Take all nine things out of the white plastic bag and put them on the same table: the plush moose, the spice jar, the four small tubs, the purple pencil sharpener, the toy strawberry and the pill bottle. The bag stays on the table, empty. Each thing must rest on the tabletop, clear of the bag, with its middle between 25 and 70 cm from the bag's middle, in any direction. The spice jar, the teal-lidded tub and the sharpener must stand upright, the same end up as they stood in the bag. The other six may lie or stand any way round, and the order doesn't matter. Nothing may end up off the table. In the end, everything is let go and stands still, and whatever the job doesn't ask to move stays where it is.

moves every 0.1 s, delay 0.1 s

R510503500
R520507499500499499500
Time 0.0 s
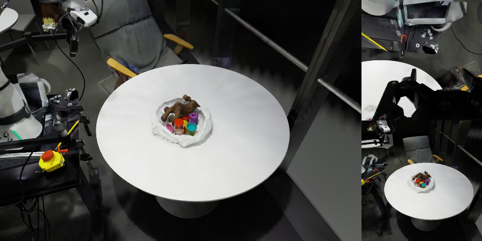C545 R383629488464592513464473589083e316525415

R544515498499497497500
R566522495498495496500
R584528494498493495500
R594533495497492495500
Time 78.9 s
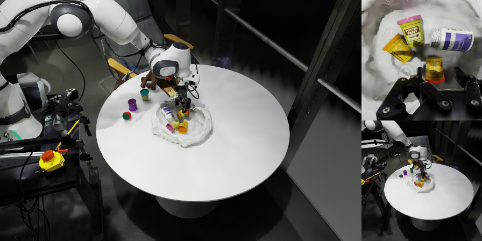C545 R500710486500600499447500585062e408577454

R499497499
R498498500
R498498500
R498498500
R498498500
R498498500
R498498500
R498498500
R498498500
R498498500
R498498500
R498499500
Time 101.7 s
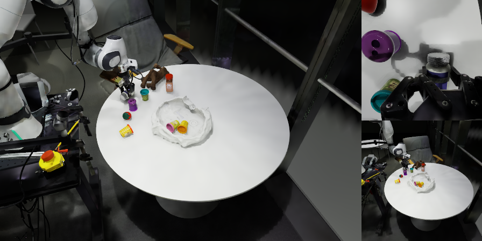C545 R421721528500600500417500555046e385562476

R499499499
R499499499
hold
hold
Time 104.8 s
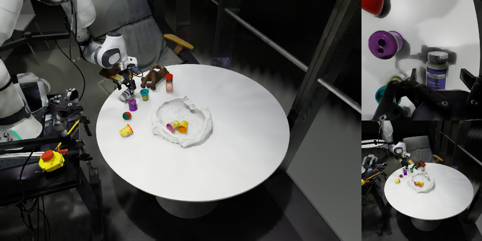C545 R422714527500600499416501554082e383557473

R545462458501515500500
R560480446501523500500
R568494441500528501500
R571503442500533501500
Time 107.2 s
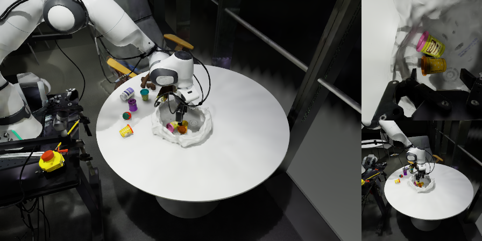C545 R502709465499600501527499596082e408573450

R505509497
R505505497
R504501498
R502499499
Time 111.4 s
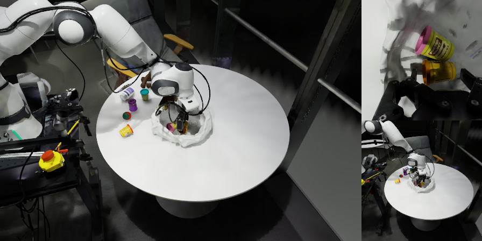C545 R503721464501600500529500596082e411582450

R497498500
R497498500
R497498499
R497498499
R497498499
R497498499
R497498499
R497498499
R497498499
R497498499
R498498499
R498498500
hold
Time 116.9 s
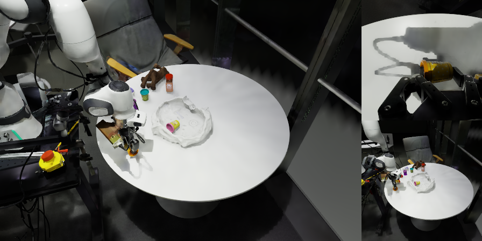C545 R441720428496600499433498575055e400552427

R511505504501498496490
R511501504501498496490
R510501504501498496490
R509501504501498496490
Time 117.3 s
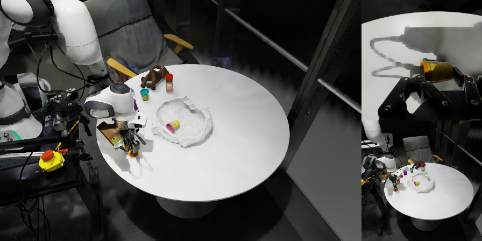C545 R442721428497600499433498574055e401554427

R509501504501498496490
R507501503501499497490
R504501501
R502501501
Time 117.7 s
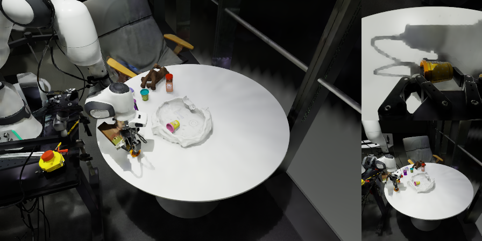C545 R443721428499600500431500573055e402554427

R502501501
hold
hold
hold
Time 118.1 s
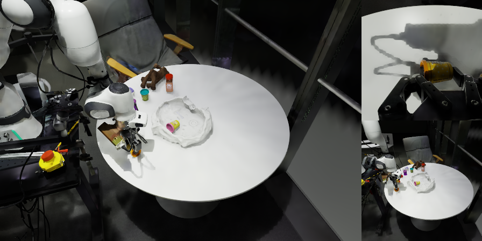C545 R444721428500600500431500573055e402555427

hold
R500501500500500500519
R500500500500500500519
R500500500500500500519
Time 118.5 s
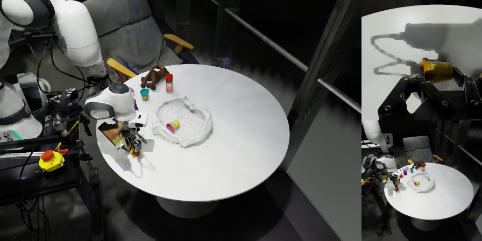C545 R444721429500600500432500573061e402555427

R499500500500500500512
R499498500
R499497499
R500497499
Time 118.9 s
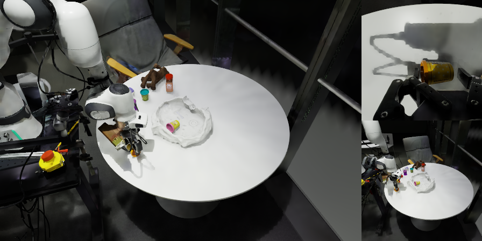C545 R444721429500600500432500573074e402555427

R500497499
R500497499
R499497500
R499497500
R499497500
R499497500
R499497500
R498489500
R497481500
R499463503
R501448506
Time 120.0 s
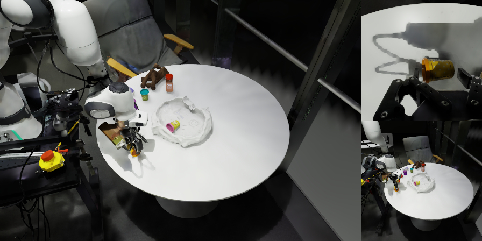C545 R445718429502600500432501573074e400552427

R519451522
R536459537500499502500
R551476550500498502500
R561492557499497503500
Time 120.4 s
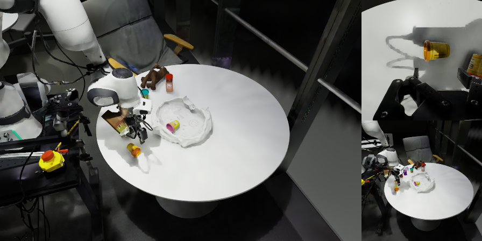C545 R455704436502600501431501572074e394546429

R566504559499497503500
R570512558499497503500
R569518554499497503500
R567521551499498503500
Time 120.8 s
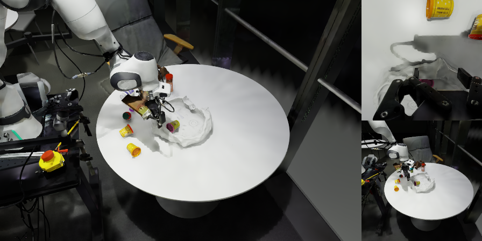C545 R474700453502600501428501569074e397550435

R558526543499499503500
R549530537
R533533526
R520535518
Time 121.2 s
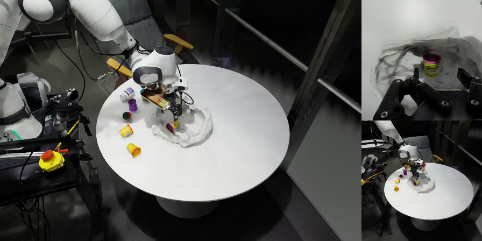C545 R489703463502600501427501568074e403559440

R509529511
R504522508
R501515507
R500511507
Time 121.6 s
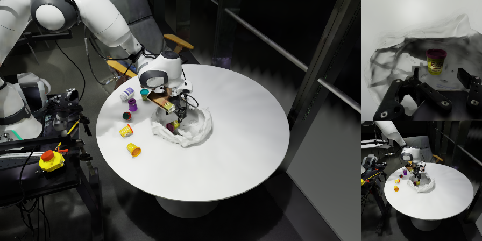C545 R491708465502600501427501569074e407565441

R499510506
R498510506
R498510505
R499508504
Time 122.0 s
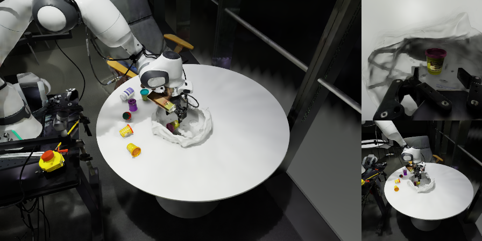C545 R491709466500600501427500569074e407566442

R500505501
R501501499
R501499498
R500498498
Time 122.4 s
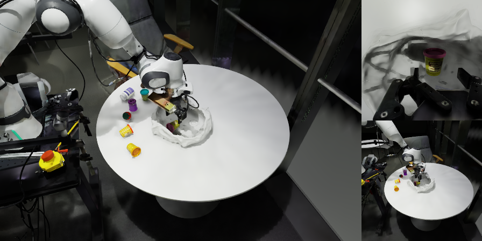C545 R491711466500600500427500569074e408567443

R499498499
R499498500
R498498501
R498498501
R498498501
R498498501
R498498500
R498498500
R498498500
R498498500
R498498500
R498498500
R498499500
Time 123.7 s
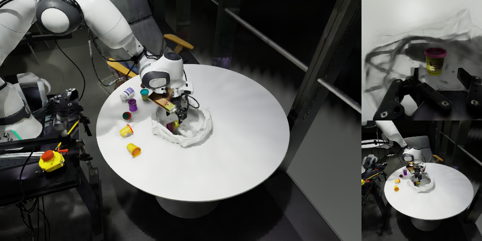C545 R492711466500600500428500569074e408567443

R498499500
hold
hold
hold
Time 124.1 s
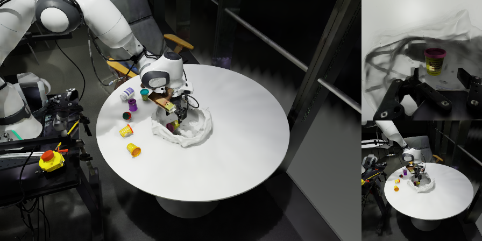C545 R491710466500600500428500569074e407567443

hold
R503508500
R505515501
R505525501
R506534501
R506535500
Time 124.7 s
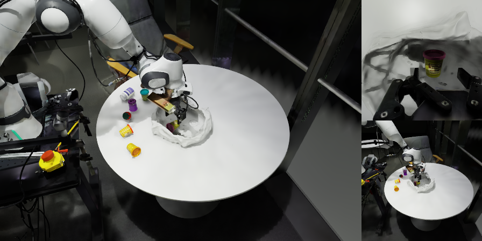C545 R489713466498600499428499569074e408568443

R508533501
R510525501501500497500
R512517502501500497500
R514512502501500497500
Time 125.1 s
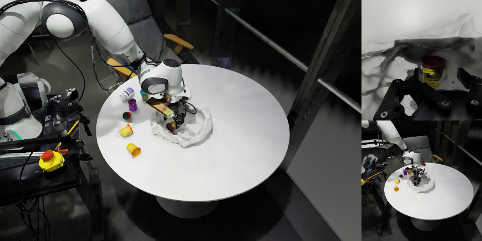C545 R488719466497600499428498569074e409572443

R514509502501500497500
R514509502501499497500
R512510501501499497500
R510510501
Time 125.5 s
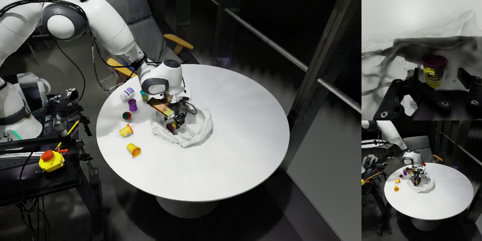C545 R489719466498600500428499569074e410573443

R507508500
R505505500
R503501499
hold
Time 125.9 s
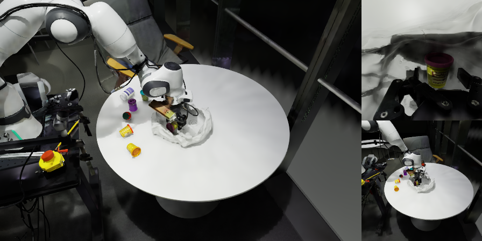C545 R491722466500600500427500568074e411575444

R500497499
R499498500
R498498500
R497498500
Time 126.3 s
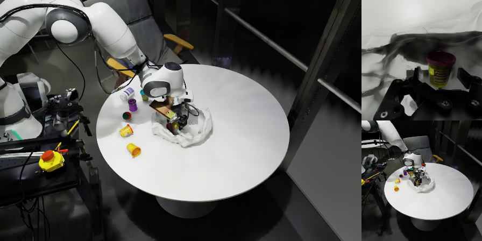C545 R492722466500600500427500568074e411575443

R497498500
R497498500
R497498500
R497498500
R497498500
R497498500
R497498500
R497498500
R498498500
R499498500
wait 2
